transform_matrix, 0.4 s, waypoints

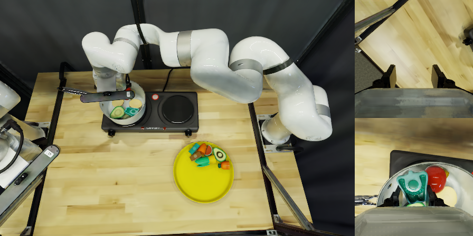R 144 147 148, 1 7 -100, 9 -99 -7, 41. L -171 308 285, 0 0 -100, 80 -60 0, 59. Camera -299 -82 886, 40 -2 -91, -4 -100 1
right matrix: 0.996 0.088 0.008 0.144 0.087 -0.994 0.066 0.147 0.014 -0.065 -0.998 0.148; gripper: 0.041
left matrix: 0.602 0.799 0.002 -0.171 0.799 -0.602 -0.002 0.308 0.000 0.003 -1.000 0.285; gripper: 0.059

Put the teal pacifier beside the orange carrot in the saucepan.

right matrix: 0.996 0.088 0.008 0.144 0.087 -0.994 0.066 0.146 0.013 -0.065 -0.998 0.138; gripper: 0.051
left matrix: 0.601 0.799 0.002 -0.171 0.799 -0.601 -0.001 0.308 0.000 0.003 -1.000 0.285; gripper: 0.060
